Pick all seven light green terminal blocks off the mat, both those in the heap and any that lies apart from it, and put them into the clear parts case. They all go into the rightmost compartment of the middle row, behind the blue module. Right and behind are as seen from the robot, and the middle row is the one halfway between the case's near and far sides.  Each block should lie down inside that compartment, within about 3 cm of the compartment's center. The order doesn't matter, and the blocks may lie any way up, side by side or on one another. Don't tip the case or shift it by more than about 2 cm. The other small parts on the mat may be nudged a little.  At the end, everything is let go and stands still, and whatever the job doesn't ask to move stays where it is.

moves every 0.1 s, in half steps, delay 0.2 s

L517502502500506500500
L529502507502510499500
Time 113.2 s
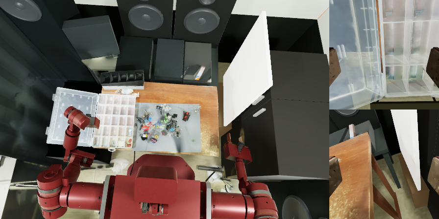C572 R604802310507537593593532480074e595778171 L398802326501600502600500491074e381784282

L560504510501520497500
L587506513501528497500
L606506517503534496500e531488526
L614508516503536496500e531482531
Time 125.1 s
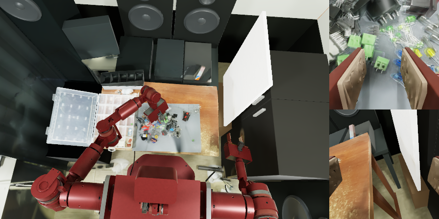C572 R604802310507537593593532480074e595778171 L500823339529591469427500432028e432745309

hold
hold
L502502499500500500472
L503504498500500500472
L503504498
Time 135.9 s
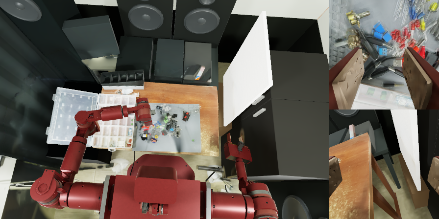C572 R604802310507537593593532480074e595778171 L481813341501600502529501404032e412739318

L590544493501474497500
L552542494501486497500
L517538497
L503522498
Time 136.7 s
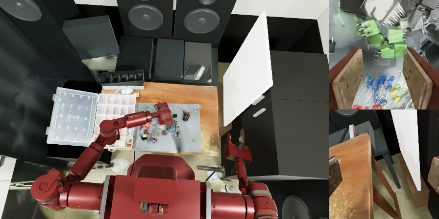C572 R604802310507537593593532480074e595778171 L503824340503600503550501414032e436742309

hold
L501500497
L501500497
L501502497
L502502495
L502500495
L502500495e502488503
Le503486505
L502502499
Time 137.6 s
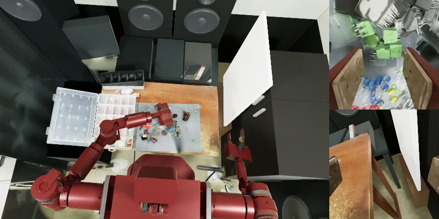C572 R604802310507537593593532480074e595778171 L504824339503600503550501413032e436742309

L500504500
hold
hold
hold
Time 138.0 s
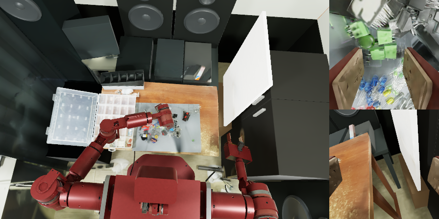C572 R604802310507537593593532480074e595778171 L504825338503600503550501413032e437741309

hold
L500502500
L499502503
L497502504
L498504501
L500504500
L500506500
L500506500
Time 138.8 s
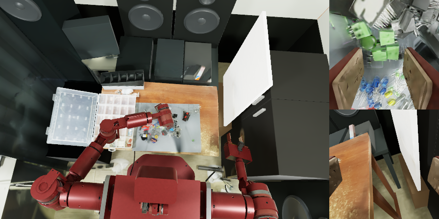C572 R604802310507537593593532480074e595778171 L504825339503600503550501413032e437741309

L500506500e505490502
L500504500e505488502
L500502500
hold
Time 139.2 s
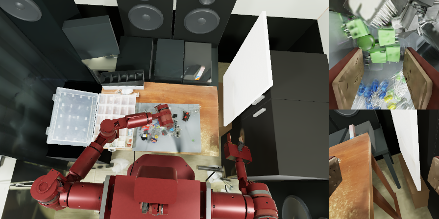C572 R604802310507537593593532480074e595778171 L504827338503600503550501413032e437741309

hold
L500500500500500500468
L500502500500498500468
L500502500500500500480
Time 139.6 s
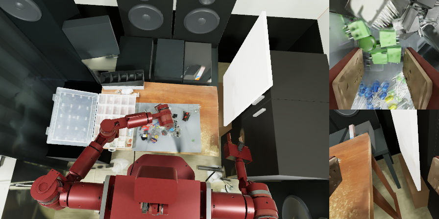C572 R604802310507537593593532480074e595778171 L504827339503600503550501413032e437741309

L500500500500500500480
L500500500500500500480
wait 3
L500480500
L498462501
L469436501500510500490
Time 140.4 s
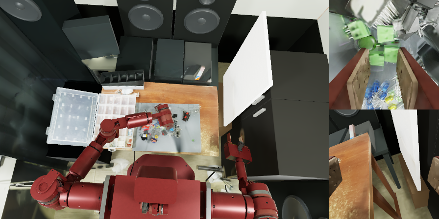C572 R604802310507537593593532480074e595778171 L504826339503600503550501413021e436740310

L439420502499522503490
L403446506500534504490
L374474504499544503490
L365488504499546503490
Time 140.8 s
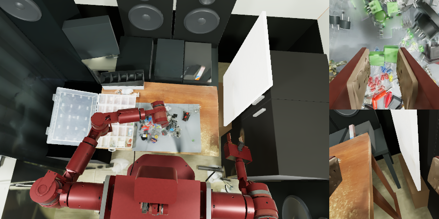C572 R604802310507537593593532480074e595778171 L495814338503600502539501408021e425735316

L363490505499546503490
L374498504499536503490e383518496
L378504504499528503490e391524485
L416510501498514501490
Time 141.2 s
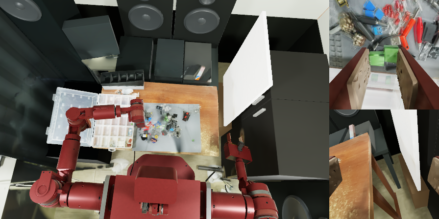C572 R604802310507537593593532480074e595778171 L467811339501600501505501400021e399734321

L445512501
L475506500
L493502499
hold
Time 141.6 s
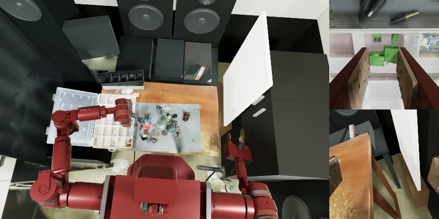C572 R604802310507537593593532480074e595778171 L451812339500600500496500400021e383737319

hold
L497510502
L494520501
L492538502
L492552502
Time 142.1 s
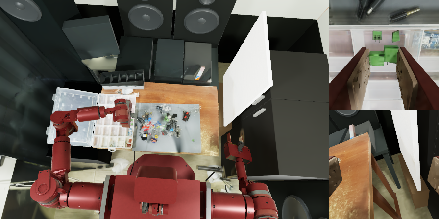C572 R604802310507537593593532480074e595778171 L450813339500600500495500400021e382737318

L496540500
L496528500
L498516501500500500514
L500508500
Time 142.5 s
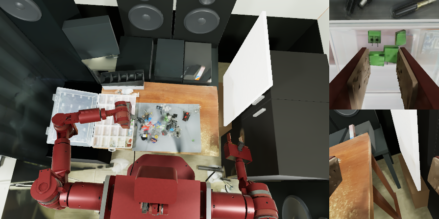C572 R604802310507537593593532480074e595778171 L449822340500600500495500400021e382742317

L500504500500500500496
L500500500500500500489
hold
hold
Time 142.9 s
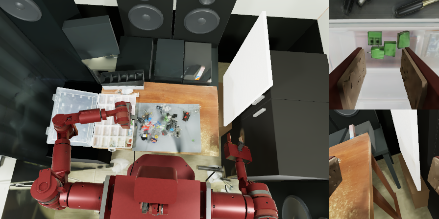C572 R604802310507537593593532480074e595778171 L449823340500600500495500400027e382743316

hold
L500486500
L500470500
L507442501500496500500
L517418502502492499500
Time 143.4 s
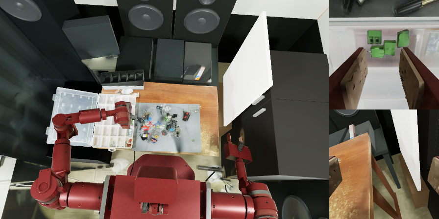C572 R604802310507537593593532480074e595778171 L449823340500600500495500400026e382742317

L562452504509468495500
L603488504513446490500
L614506503512444489500e586536498
L614510503512442489500e591540490
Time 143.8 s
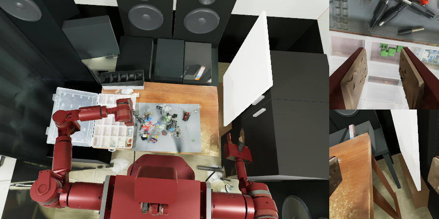C572 R604802310507537593593532480074e595778171 L458810341502600505515505401026e387738319

L619514500512442484500
L620512502511444482500
L618512503508444482500
L617512501508442482500
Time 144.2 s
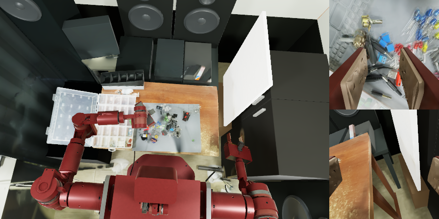C572 R604802310507537593593532480074e595778171 L479812342507599515553509416026e404743318

L601528501508452482500
L584542499506462483500
L546540497502480492500
L513536499499494498500
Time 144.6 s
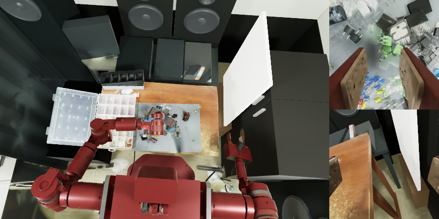C572 R604802310507537593593532480074e595778171 L506817343514595526586502449026e424748311

L507520496
L502506499
hold
hold
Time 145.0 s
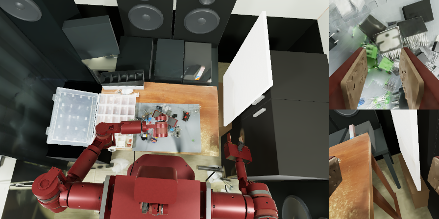C572 R604802310507537593593532480074e595778171 L509823343514595527589500455026e429751308

L501500502500500500475
L503502501500500500475
L504502503
L504502503
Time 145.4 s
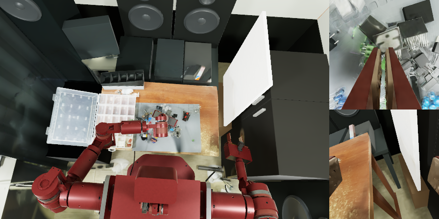C572 R604802310507537593593532480074e595778171 L509823343514595527589500455002e429751308

L503502501
L503504501
Le502486508
L503502501e500484509
